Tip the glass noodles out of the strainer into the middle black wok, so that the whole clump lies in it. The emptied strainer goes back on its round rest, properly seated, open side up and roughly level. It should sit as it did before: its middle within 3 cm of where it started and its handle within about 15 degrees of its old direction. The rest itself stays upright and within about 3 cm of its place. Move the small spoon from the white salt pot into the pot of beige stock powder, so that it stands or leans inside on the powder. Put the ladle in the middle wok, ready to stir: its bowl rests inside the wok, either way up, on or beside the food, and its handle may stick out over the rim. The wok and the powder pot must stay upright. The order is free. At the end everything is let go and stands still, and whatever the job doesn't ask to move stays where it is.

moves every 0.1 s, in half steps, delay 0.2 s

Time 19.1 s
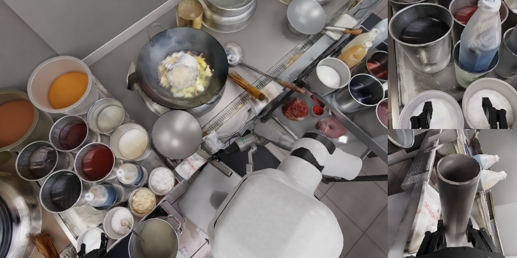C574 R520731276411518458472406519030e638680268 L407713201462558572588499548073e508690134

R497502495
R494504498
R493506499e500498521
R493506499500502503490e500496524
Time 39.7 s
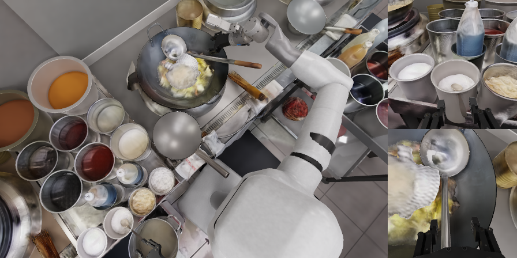C574 R521696407444574537530476592050e619651330 L450718195417524550551501586036e571657147

L518512500501500498500
L514510499
L513510498e478484465
L511508496e470482452
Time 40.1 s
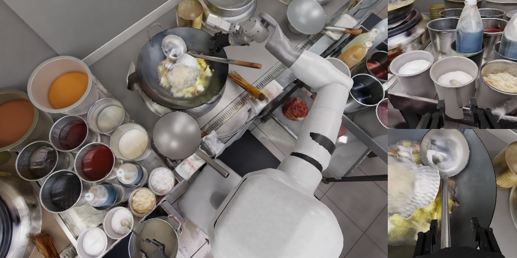C574 R521696407444574537530476592050e619651330 L454720194416523549550501587036e569653142

L516510503501502498500
L510506501
L504504498e484492478
Le483492477
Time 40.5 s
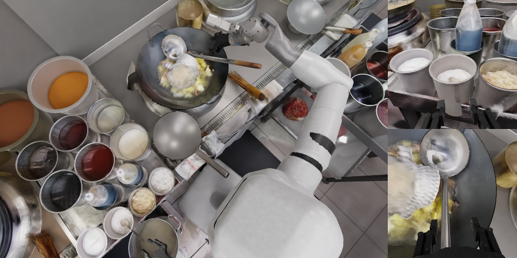C574 R521696407444574537530476592050e619651330 L455721194415522548549500587036e566651137

L504504501
L503504500
hold
hold
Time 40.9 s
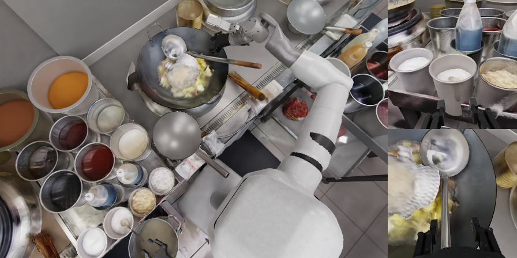C574 R521696407444574537530476592050e619651330 L456721194415522548549500587036e564651135

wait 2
L486510509500498500500
L470522519
L462524525502498501494e465552485
L462522525500498503494e461550481
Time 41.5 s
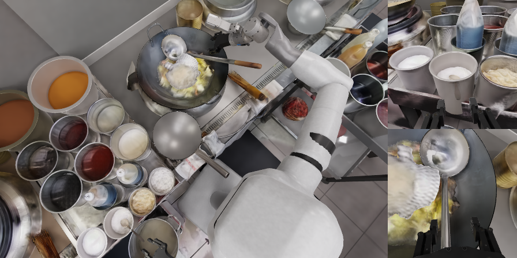C574 R521696407444574537530476592050e619651330 L454723194415523547548500587036e563653135

L473514524
L478506516
L488502508500500500469
L495500503500500500469e489502491
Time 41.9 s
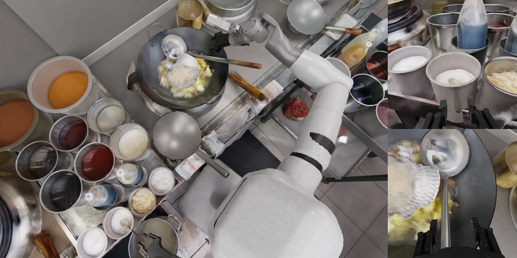C574 R521696407444574537530476592050e619651330 L448727198414522546548500588031e558661133

L499498502500500500482e489498491
L500498503500500500490
L499498502500500500490
L499498502500500500490
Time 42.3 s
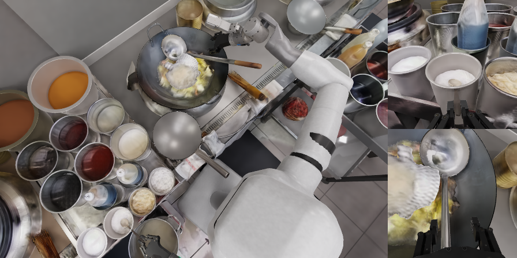C574 R521696407444574537530476592050e619651330 L447728199414523546547501588010e557663132

L499474502505500510490
L499448502511500518490
L501444498511500521490
L500444497508500521490
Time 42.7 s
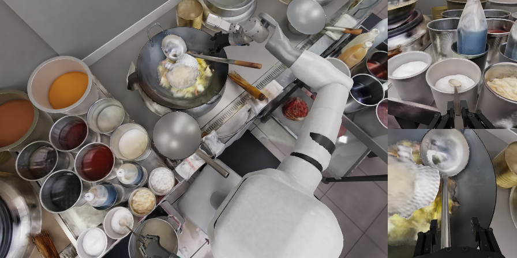C574 R521696407444574537530476592050e619651330 L447724199413517547548500588010e557662132

L500470497505498510490e494494492
L500492497e491496489
hold
hold
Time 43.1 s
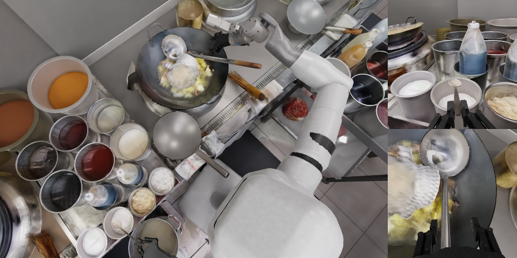C574 R521696407444574537530476592050e619651330 L447715199412506547547501588010e557661132

hold
L517498526500514500490
L536498550498526499490
L534500546498524499490
L534502546498524499490
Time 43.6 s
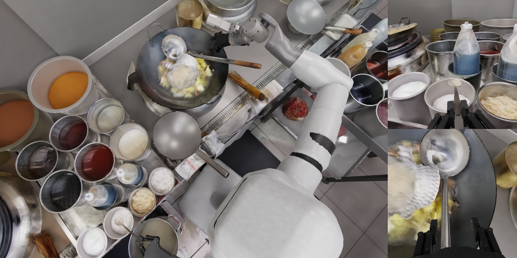C574 R521696407444574537530476592050e619651330 L449715203415506553553500585010e556660130

L536502553497526497490
L530502542498520496490
L520512531497514495490
L516524527492510493490e502510504
